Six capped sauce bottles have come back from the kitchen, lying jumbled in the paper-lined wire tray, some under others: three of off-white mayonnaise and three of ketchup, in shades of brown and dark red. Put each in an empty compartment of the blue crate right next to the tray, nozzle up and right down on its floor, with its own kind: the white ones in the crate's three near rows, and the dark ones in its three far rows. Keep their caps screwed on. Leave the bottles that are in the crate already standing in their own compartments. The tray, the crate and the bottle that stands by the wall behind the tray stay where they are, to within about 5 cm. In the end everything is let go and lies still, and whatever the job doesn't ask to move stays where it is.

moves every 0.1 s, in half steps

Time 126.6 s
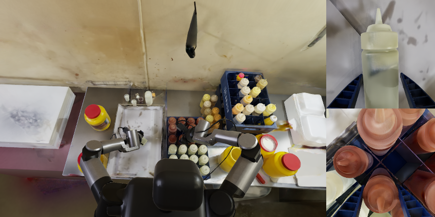C563 R543807346476594522568500573055e603700300 L462836356498592538556470577059e419733299

R502526496500500500517 L504500500500500500460e505484511
R501512494500500500517 L504498502500502500460
R501504494500500500514 L504498502500502498460
R501506492 L504498502502500498460
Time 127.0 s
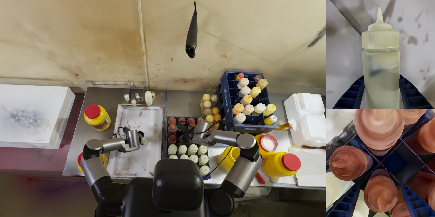C563 R543809346476594523568499573070e603701300 L462836355498592538557469576052e420732300

R503506494
R503506494
R503506494
R502504496
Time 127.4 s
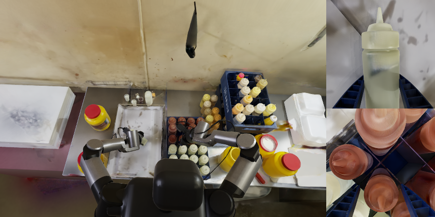C563 R543809346476594523568500573070e603701300 L462836355498592539557469576052e420731300

hold
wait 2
R500480500 L500476500
R500460500 L500454500
R499422506 L503420506500480480490
